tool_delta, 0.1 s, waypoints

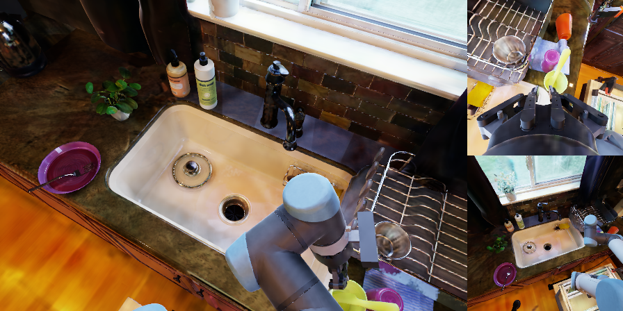R 220 663 141, 40 90 -17, -19 -10 -98, 24. Camera 805, -1 84 54, 100 1 0

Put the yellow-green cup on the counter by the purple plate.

R499500501500500500501
